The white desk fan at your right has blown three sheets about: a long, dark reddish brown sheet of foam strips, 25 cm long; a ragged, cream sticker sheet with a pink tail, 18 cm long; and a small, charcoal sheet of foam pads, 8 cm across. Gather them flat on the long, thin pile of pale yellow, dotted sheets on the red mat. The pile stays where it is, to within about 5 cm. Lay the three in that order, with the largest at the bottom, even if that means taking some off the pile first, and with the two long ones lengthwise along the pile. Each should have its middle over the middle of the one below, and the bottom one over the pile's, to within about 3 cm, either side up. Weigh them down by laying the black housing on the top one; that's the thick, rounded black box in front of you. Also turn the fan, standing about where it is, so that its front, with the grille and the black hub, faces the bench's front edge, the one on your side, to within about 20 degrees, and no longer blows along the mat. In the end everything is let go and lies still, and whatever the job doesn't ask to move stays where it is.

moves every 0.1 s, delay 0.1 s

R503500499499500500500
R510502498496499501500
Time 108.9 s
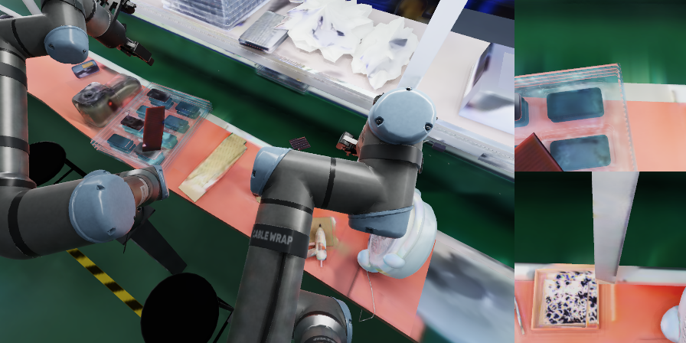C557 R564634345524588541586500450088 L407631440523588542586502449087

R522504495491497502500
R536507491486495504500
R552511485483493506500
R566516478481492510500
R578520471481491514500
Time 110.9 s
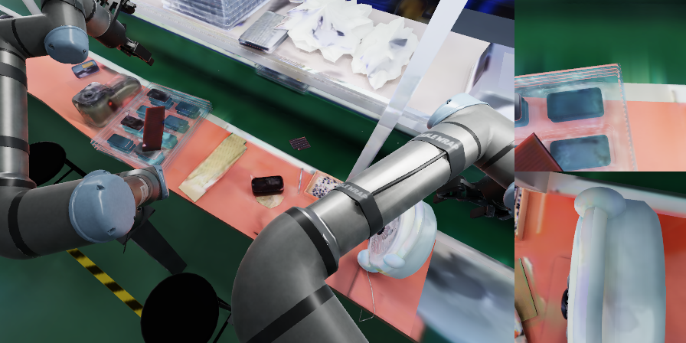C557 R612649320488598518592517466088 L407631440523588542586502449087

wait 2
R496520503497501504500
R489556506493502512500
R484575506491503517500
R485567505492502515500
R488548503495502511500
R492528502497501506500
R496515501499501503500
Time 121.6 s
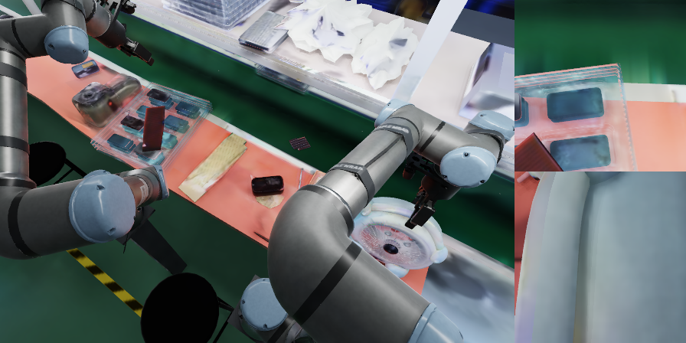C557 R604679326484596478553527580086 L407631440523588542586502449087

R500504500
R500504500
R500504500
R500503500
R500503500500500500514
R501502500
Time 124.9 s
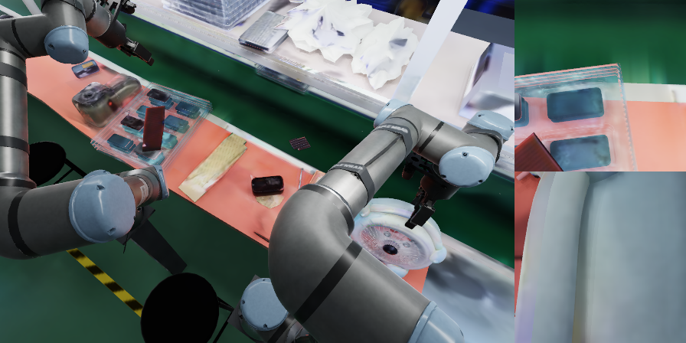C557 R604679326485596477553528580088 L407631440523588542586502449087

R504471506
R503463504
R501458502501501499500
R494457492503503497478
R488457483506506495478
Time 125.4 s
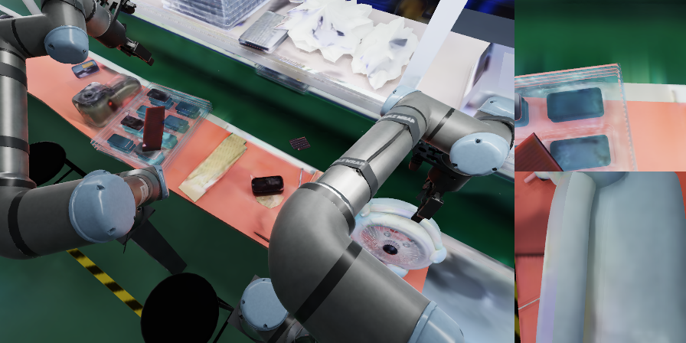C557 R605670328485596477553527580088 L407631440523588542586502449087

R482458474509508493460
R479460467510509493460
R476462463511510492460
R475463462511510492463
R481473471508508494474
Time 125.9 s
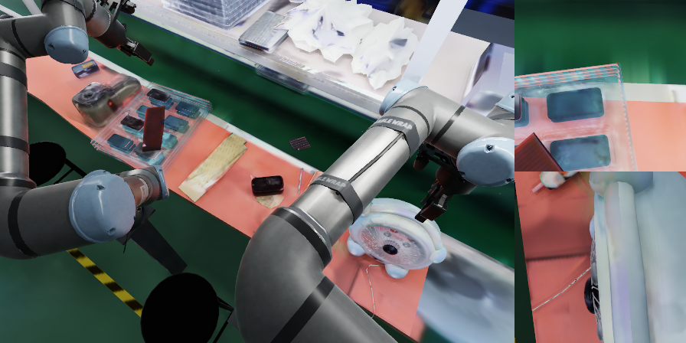C557 R600657320490599487561516578051 L407631440523588542586502449087

R487482480506505496481
R492491488503503498490
R496496494
R498499496
R499500498
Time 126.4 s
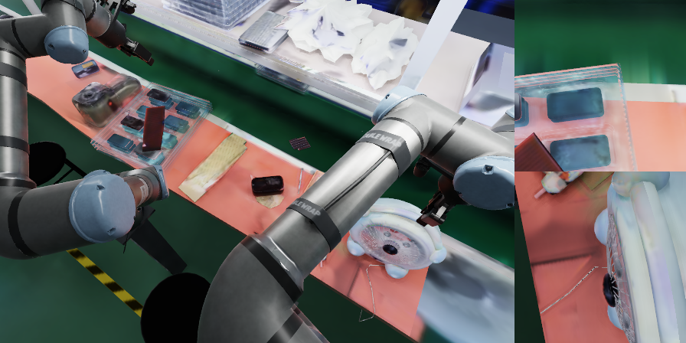C557 R596651314494600493565509575028 L407631440523588542586502449087

hold
hold
hold
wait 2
L500500500500500500460
L500500500500500500460
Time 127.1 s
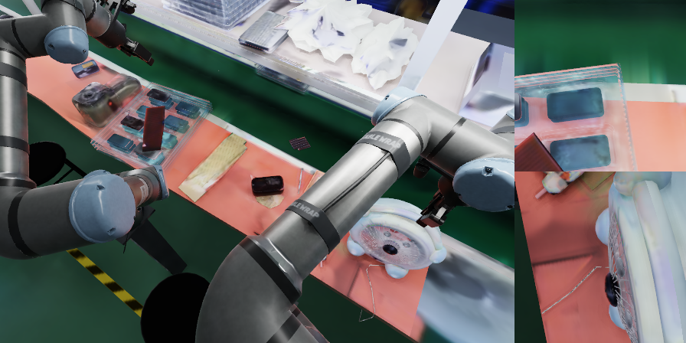C557 R596651314494600494566509575028 L407631440523588542586502449087

L500500500500500500460
hold
L500500500500500500460
L500500500500500500470
L500500500500500500481
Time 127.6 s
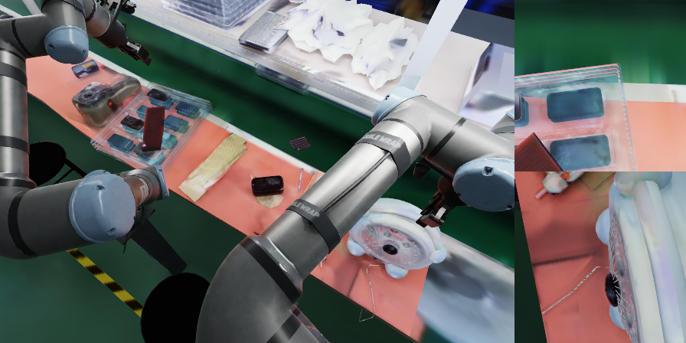C557 R596652314494600493566509575028 L407631440523588542586502449047

L500500500500500500481
L500500500500500500493
hold
hold
hold
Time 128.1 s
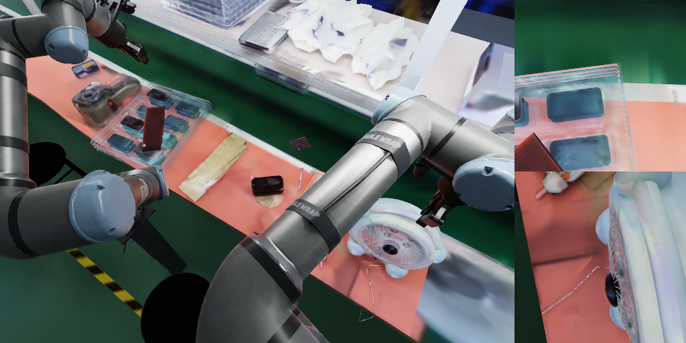C557 R596652314494600493566509575028 L407632440523588542586502449028

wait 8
L495515508497497500500
L482552525489490500500
L468603541479480501500
L470596537481482501500
L465629537475476502500
L474600524481482502500
L473614517479479503500
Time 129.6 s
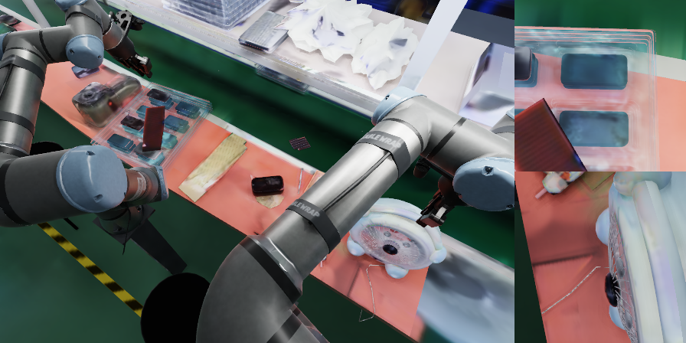C557 R596652314494600493566509575028 L400652449517593532592496462028

L478601509482482504500
L484576505487486503500
L490551502491491502500
L495528500495495501500
L497514500498498501500
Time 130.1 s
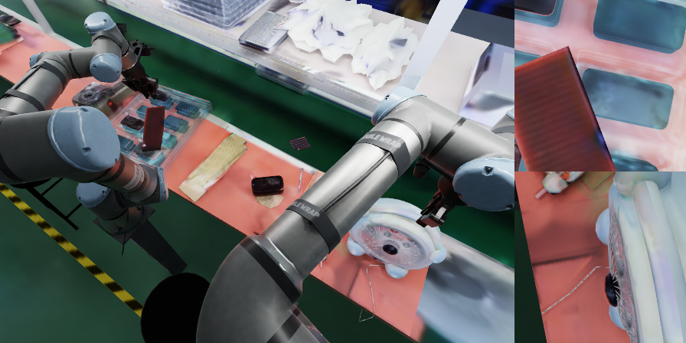C557 R596652314494600493566509575028 L393682453510598516598493481028

L499507500
L499504500
hold
hold
hold
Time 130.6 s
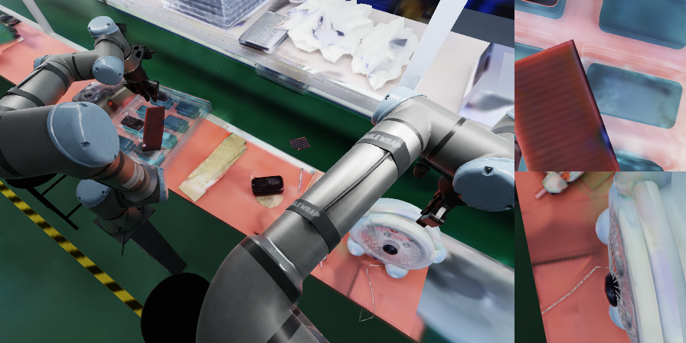C557 R596652314494600493566509575028 L393684453509598515598494482028

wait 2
L488516498497494501500
L463554491490481503500
L440589479484469506500
L445582480485471506500
L448578475486472506500
L465553481491481504500
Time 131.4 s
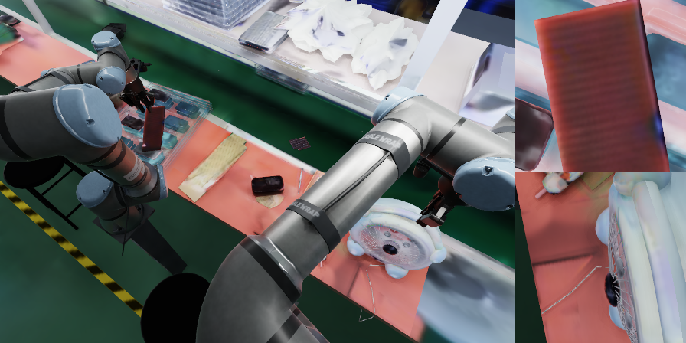C557 R596651314494600493566509575028 L384698451504600508600496499028

L478533487494488503500
L488518492497493501500
L494509496498496501500
L497504498
L498502499
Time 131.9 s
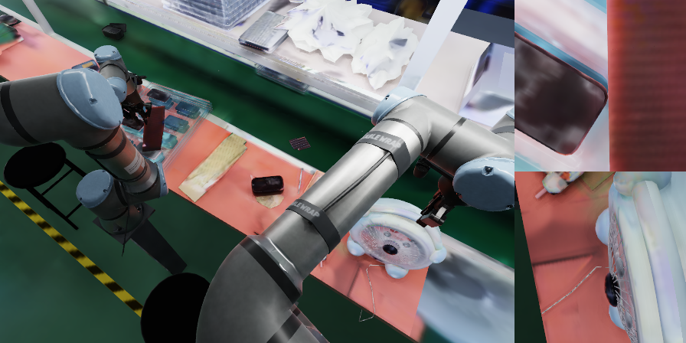C557 R596651314494600493566509575028 L375711447500600500599500515028

hold
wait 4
L501501500
L501502500
L501503500
L501503500
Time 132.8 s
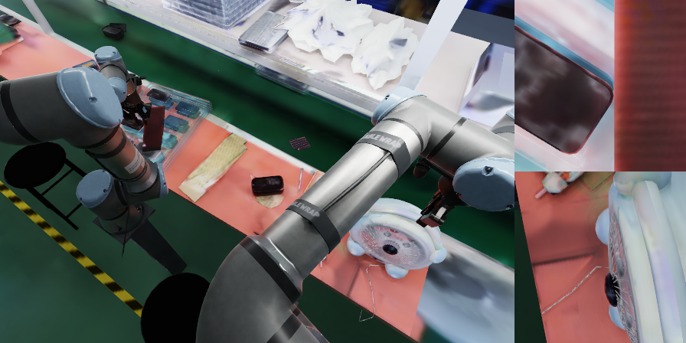C557 R596651314494600493566509575028 L375711446500600500599500516028

L500503500
L500503500
L500504500
L501504500
L501504500
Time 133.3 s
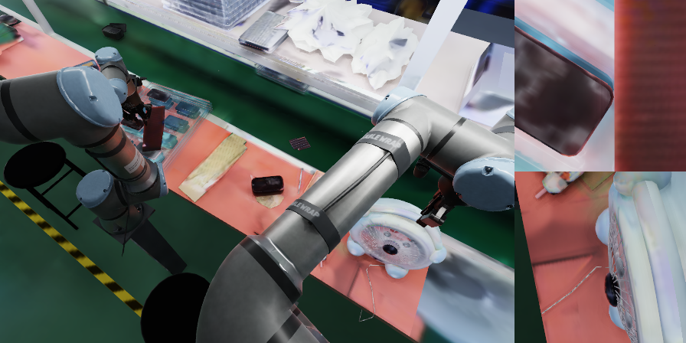C557 R596651314494600493566509575028 L375712446500600500599500516028

L501504500
L501504500
L501504500
L501504500
L501504500
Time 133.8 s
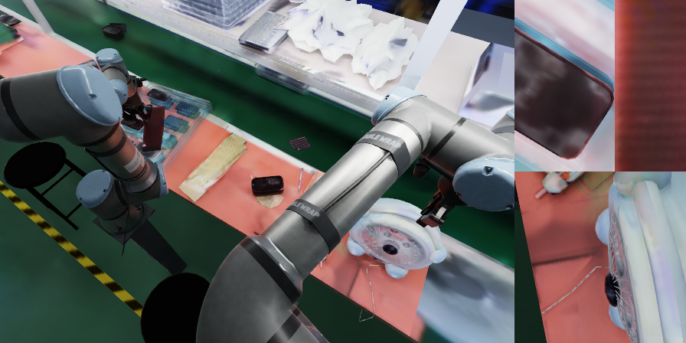C557 R596651314494600493566509575028 L375713446500600500599500516028

L501504500
L501503500
L501503500
L501503500
L501503500
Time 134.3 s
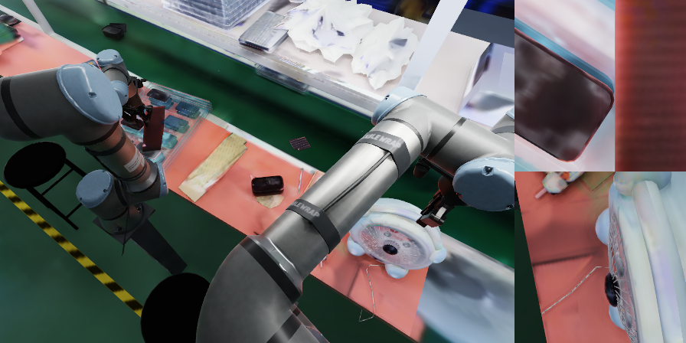C557 R596651314494600493566509575028 L375714446500600500599500516028

L500504500
L500504500
L500504500
L501504500
L501503500
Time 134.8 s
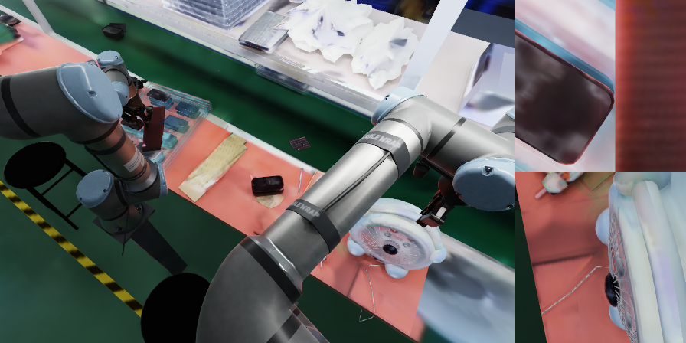C557 R596651314494600493566509575028 L375715446500600500599500516028

L501503500
L501503500
L501503499
L501503499
L500504500
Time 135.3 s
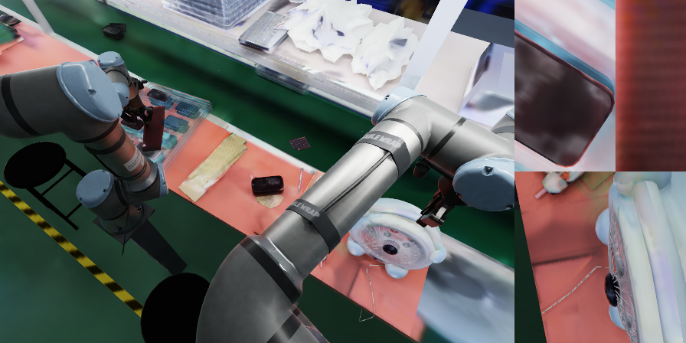C557 R596651314494600493566509575028 L375716446500600500599500516028

L500504500
L500504500
L500504500
L500503500
L501503500
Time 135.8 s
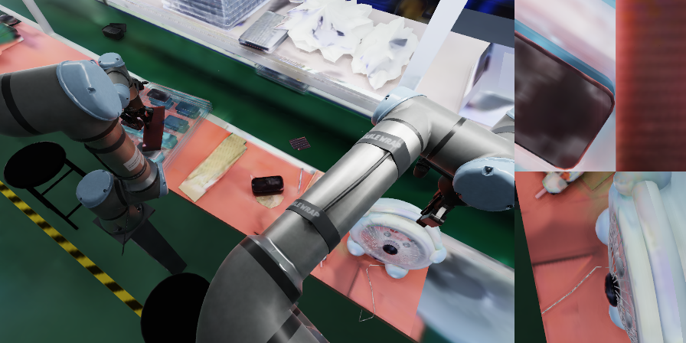C557 R596651314494600493566509575028 L375717446500600500599500516028

L501503500
L501503500
L501503500
L501504500
L501504500
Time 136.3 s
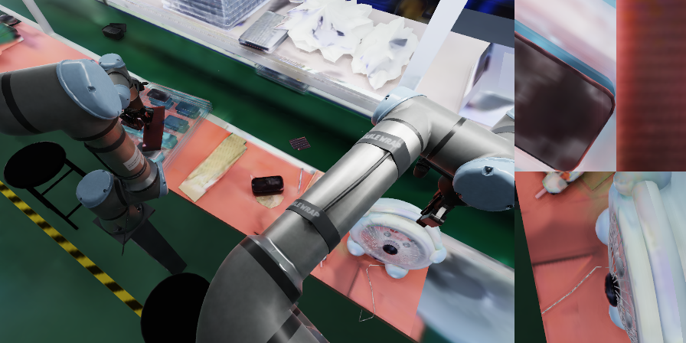C557 R596651314494600493566509575028 L375718446500600500599500516028

L501504500
L500500500
L500500500
L500499499
L500498499
L500497499
L500497499
L500497500
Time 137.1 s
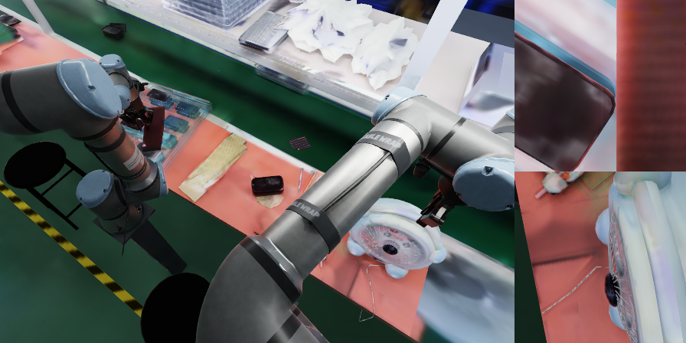C557 R596651314494600493566509575028 L375718446500600500599500516028

L500497500
L500497500
L500497501
L500498501500500500472
L500498501500500500472
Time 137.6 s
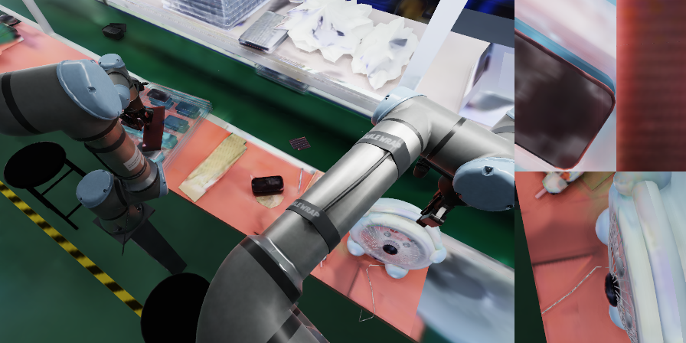C557 R596651314494600493566509575028 L375718446500600500599500516028

L500499500500500500472
hold
L500500500500500500486
L500500500500500500491
L500501500500500500491
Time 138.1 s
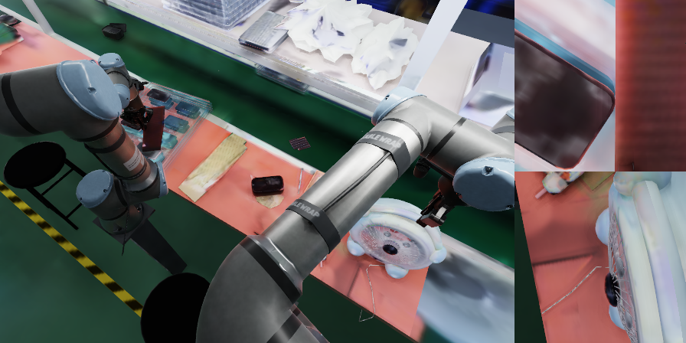C557 R596652314494600493566509575028 L375717446500600500599500516009

L500501500500500500491
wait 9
L500485500
L500471500
L500457500
L500447501
L500439501
L500433501
L500427500
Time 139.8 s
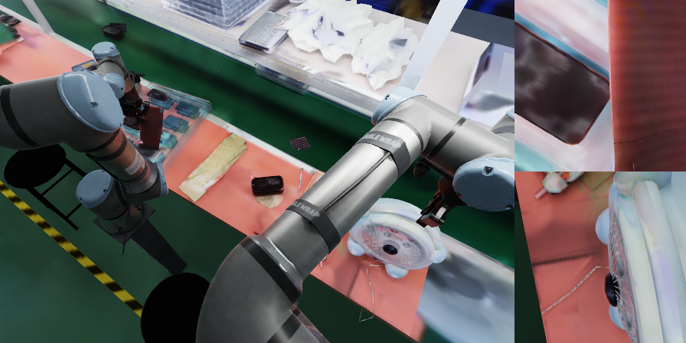C557 R596652314494600493566509575028 L375706446500600499599500516009

L500423500
L500439500
L500457500
L500474500
L500486500
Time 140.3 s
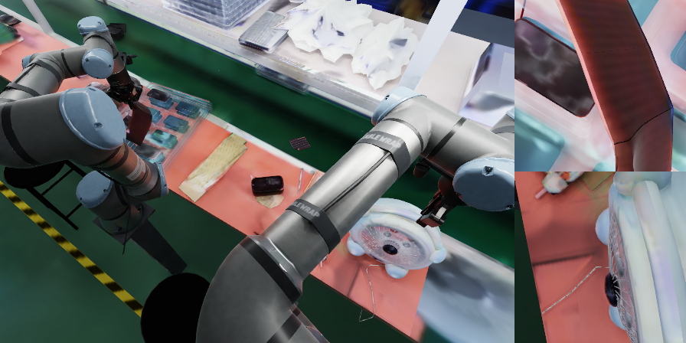C557 R596652314494600493566509575028 L375687446500600499599500516009

L500493500
L500496500
hold
hold
L500502500
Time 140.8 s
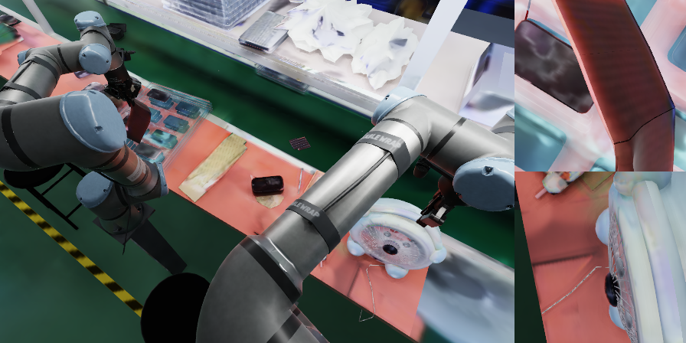C557 R596652314494600493566509575028 L375684446500600500599500516009

L500503500
L500503500
L500503500
L500502500
hold
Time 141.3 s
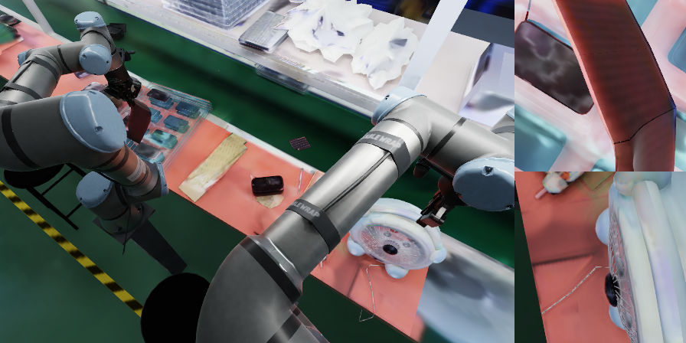C557 R596652314494600493566509575028 L375684446500600500599500516009

hold
hold
hold
hold
hold
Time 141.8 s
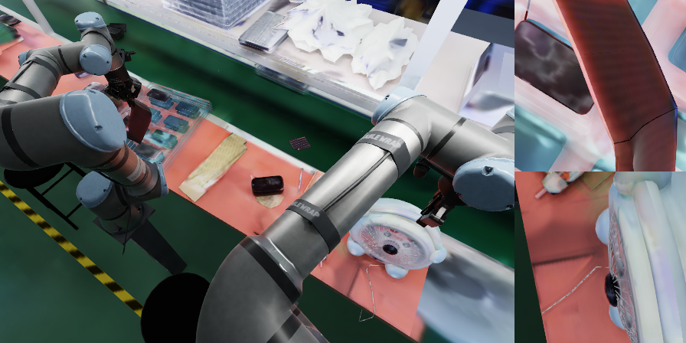C557 R596652314494600493566509575028 L375685446500600500599500516009

hold
hold
hold
hold
hold
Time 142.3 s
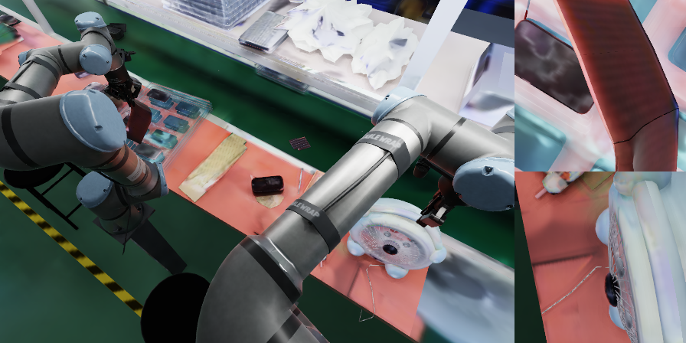C557 R596652314494600493566509575028 L375685446500600499599500516009

hold
hold
hold
hold
hold
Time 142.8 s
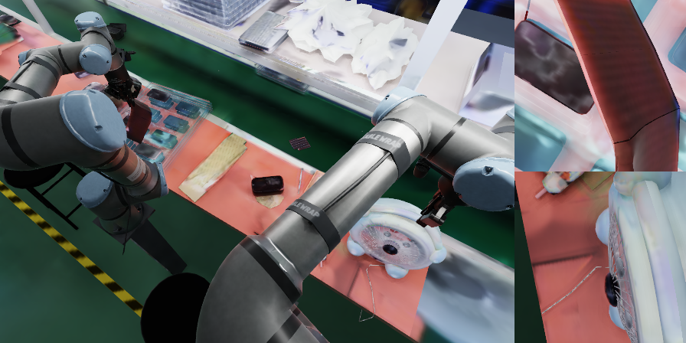C557 R596652314494600493566509575028 L375684446500600500599500516009

hold
hold
hold
hold
hold
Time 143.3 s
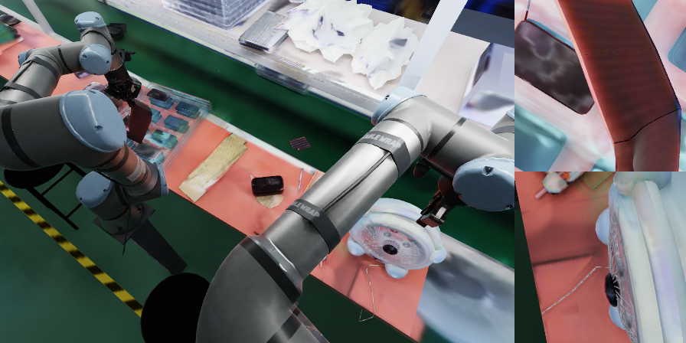C557 R596652314494600493566509575028 L375684446500600500599500516009

hold
hold
hold
hold
hold
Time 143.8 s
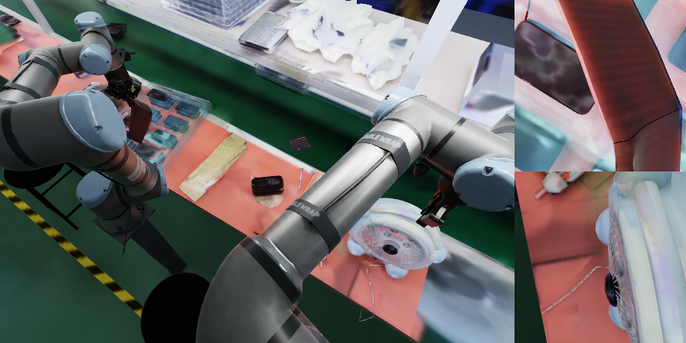C557 R596652314494600493566509575028 L375684446500600500599500516009

hold
hold
hold
hold
hold
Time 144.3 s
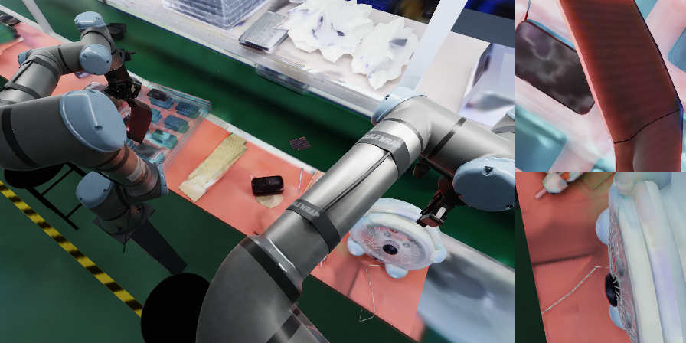C557 R596652314494600493566509575028 L375684446500600500599500516009

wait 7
L519495493500504500491
L557484477500513500491
L592473455500522500491
L598471447500525500491
L578476456500520500491
L550483468500513500491
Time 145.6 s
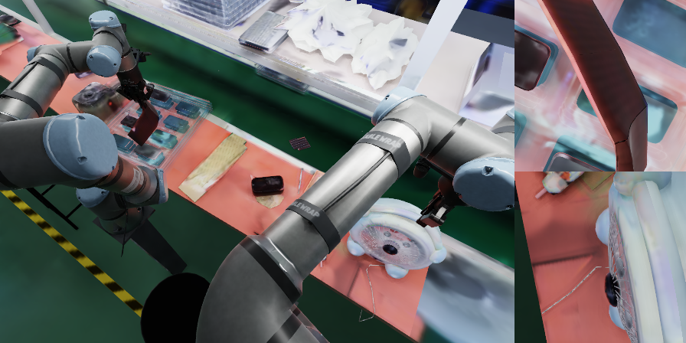C557 R596652314494600493566509575028 L392680438500600499600500502009

L527490482500507500491
L513495491500504500491
L506497496
L503498498
hold
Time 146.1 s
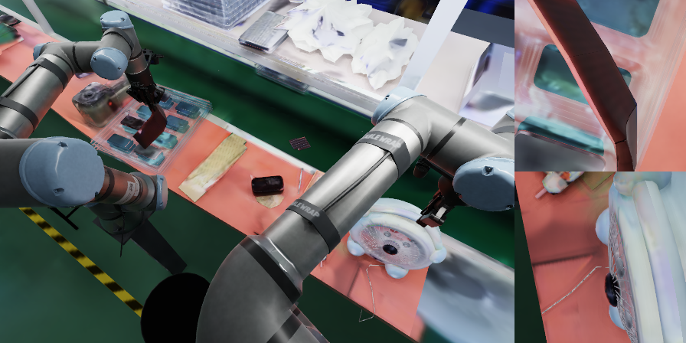C557 R596652314494600493566509575028 L402677432500600499600500493009

hold
hold
hold
hold
hold
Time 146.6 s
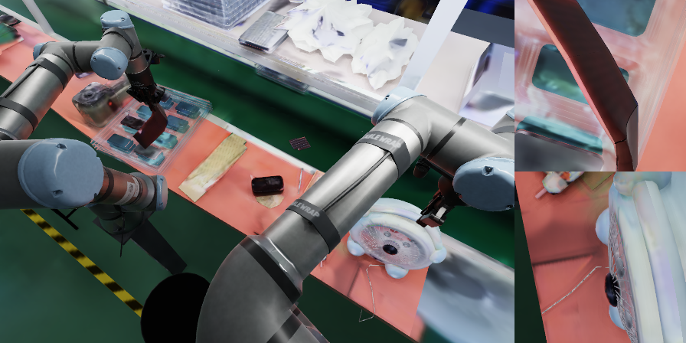C557 R596652314494600493566509575028 L402676432500600499600500492009

L503502501
L516507501500503500491
L535513500500508500491
L558522497500513500491
L580531490500519500491
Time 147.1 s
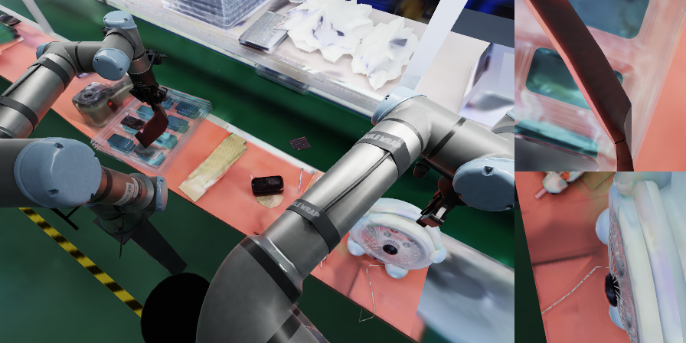C557 R596652314494600493566509575028 L405677432500600500599500490009

L599538480500523500491
L612545466500526500491
L590536469500520500491
L593539457500521500491
L592540446500522500491
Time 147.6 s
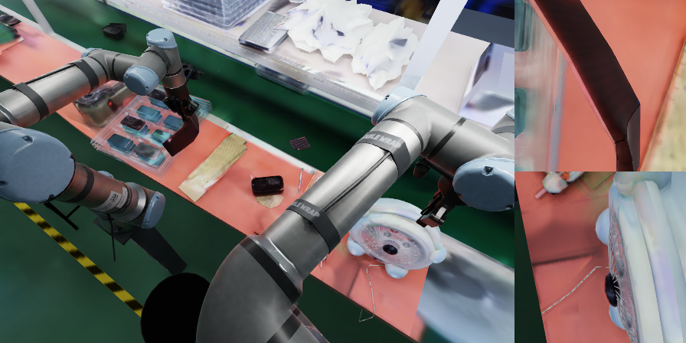C557 R596652314494600493566509575028 L433688427500600500595500468009

L594543435500523500491
L589543429500523500491
L576538431500520500491
L556530444500515500491
L536520461499510500491
